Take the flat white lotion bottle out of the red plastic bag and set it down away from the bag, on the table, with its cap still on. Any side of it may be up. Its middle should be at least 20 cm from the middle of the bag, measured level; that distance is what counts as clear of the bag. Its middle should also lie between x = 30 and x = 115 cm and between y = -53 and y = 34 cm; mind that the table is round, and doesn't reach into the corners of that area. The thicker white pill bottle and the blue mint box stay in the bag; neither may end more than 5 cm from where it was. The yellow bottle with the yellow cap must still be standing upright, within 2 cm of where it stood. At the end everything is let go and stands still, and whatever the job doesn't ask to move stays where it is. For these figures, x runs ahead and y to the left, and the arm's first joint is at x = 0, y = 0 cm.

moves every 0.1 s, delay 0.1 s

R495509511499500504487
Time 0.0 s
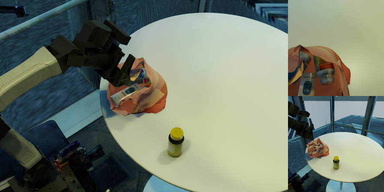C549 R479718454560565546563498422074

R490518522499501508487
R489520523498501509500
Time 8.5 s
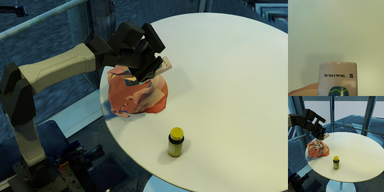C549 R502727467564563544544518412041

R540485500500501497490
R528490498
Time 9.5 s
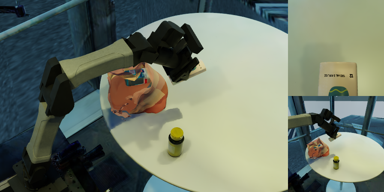C549 R532729466567565537536516408041

R521513493498500502490
R522516493499499502490
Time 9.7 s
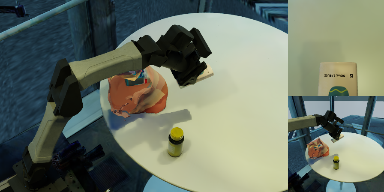C549 R536733465566567535534515407041

R528520492499500502490
R520516492
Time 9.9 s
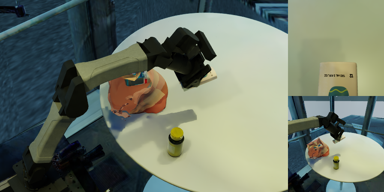C549 R540736464566567534533515407041

R515521491498500504490
R512524493498499504490
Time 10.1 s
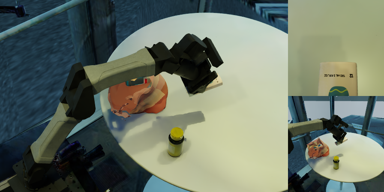C549 R543741462564570532531515406041

R514526493498499504490
R512533491498499506490
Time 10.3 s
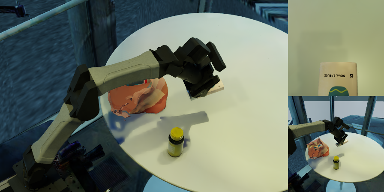C549 R545746461563572531530514406041

R510537490498500507490
R506530493498499506490
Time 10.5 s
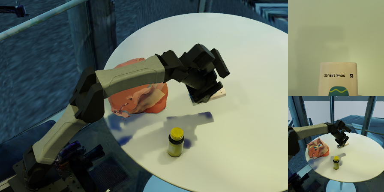C549 R547753460560575529528514405041

R503528496498498505490
R501524498499498505490
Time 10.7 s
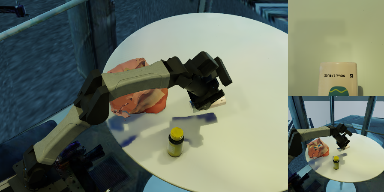C549 R548759458557578527527513405041

R501519499499498504490
R500518499499498504490
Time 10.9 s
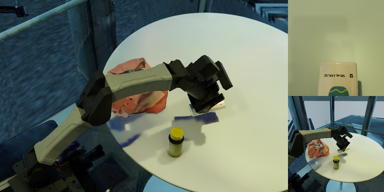C549 R548763458555579526527513405041

R498516498499498503490
R498513498500498503490
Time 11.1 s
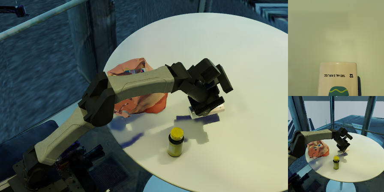C549 R548766458553581526527513404041

R497512498500498503490
R497512498500498503490
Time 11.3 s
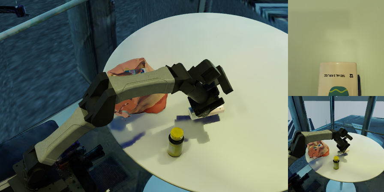C549 R548767458553581526527513404041

R497513497499498503490
R496514497499498503490
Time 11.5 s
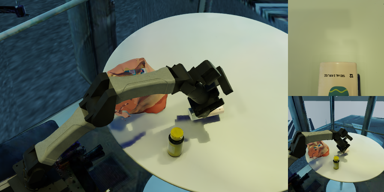C549 R548768458552581525527513404041

R496515497499498504490
R495516497499498504490
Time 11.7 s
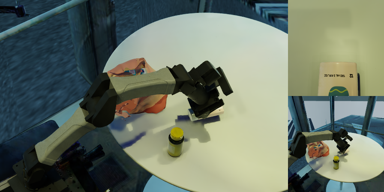C549 R548768458552582525527513404041

R495518497499498504490
R495514497499498504490
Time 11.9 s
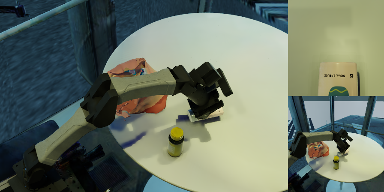C549 R547770458551582525527512404041

R495511497500498503490
R496510497500498503490
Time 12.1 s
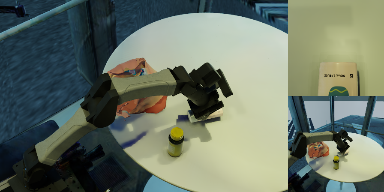C549 R547771458551583525526512404041

R495509497500498503490
R495508497500498503490
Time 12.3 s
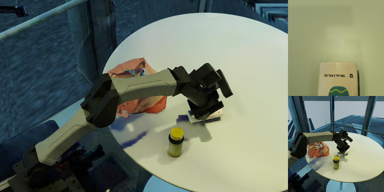C549 R547771458551583525527513404041

R495508497500498503490
R496508497
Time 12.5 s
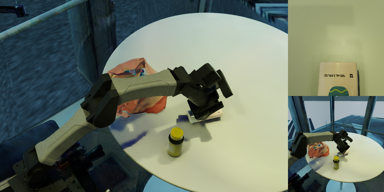C549 R547771458550583525527513405041

R497506498
R498503500
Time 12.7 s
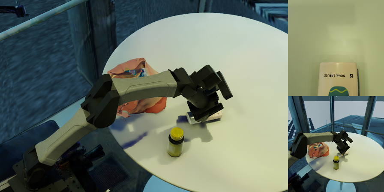C549 R547772457549583526527513405041

R498502501
R499502501
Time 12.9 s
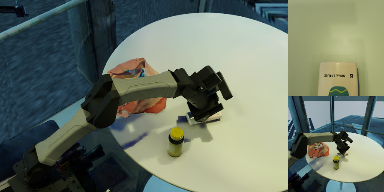C549 R546772457549583526528513405041

R499502500
hold
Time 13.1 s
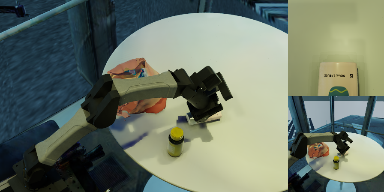C549 R546773457548584526528513405041

hold
hold
R500499500500500500521
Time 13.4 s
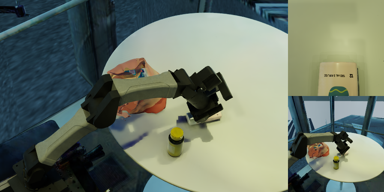C549 R546773457548584526528513405041

R500499500500500500521
R500499500500500500516
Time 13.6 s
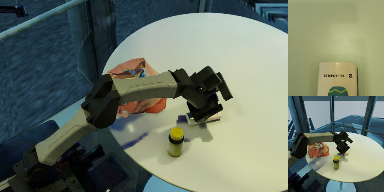C549 R546773457548584526528513405064

hold
hold
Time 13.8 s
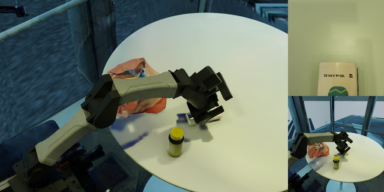C549 R546773457548584526528513405061

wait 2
R501487501501500497500
R502475501501500495500
R500460500502500493500
R498446499503500491500
R488432496503500491500
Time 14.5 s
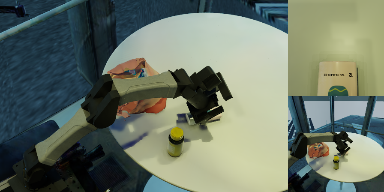C549 R546771457549583526528513405061

R479424492503500492500
R469429488502500494500
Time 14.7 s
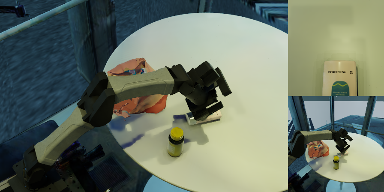C549 R543762456551582527528514405061

R464438486501500496500
R474459490
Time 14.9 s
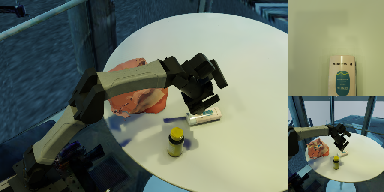C549 R538752454552581527529514405061

R487475495
R495487498
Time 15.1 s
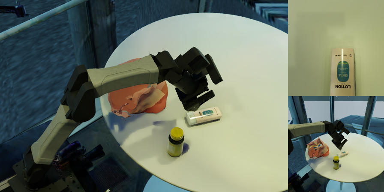C549 R536748453553580528529514405061

R495491498
R496490498
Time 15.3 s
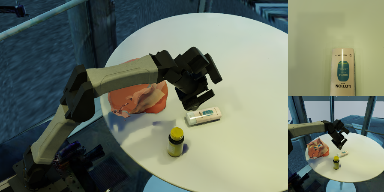C549 R535748453552581528529514405061

R496490498
R496489499
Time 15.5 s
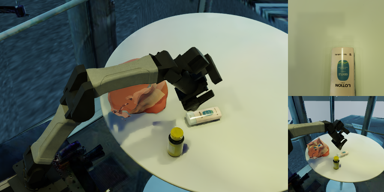C549 R535749453552581527529514405061

R498488499
R499490499
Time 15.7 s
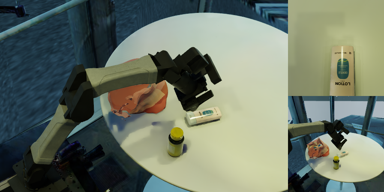C549 R534747453552581528529514405061

R500495500
hold
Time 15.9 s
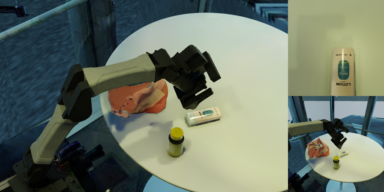C549 R534745453554580528529514405061

R500503500
R501503500
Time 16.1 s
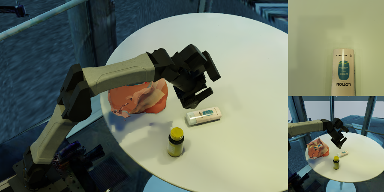C549 R534745453554580528529514405061

R500503500
R501502500
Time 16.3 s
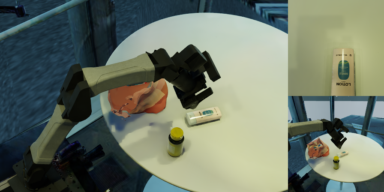C549 R534745453554580528529514405061

R501502500
hold
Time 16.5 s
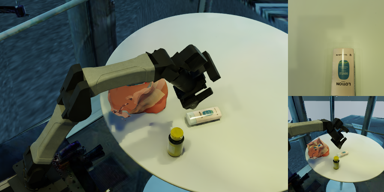C549 R534745453553580528529514405061

hold
hold
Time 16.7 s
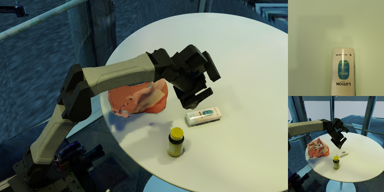C549 R534745453553580528529514405061

hold
hold
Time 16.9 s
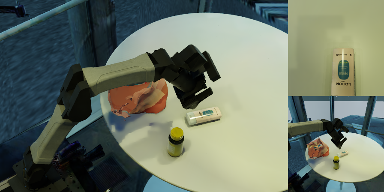C549 R534745453553580528529514405061

hold
hold
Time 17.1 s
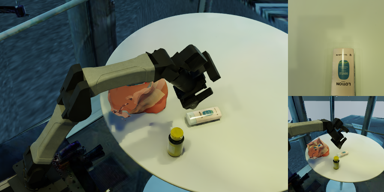C549 R534745453553580528529514405061

hold
hold
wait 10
done
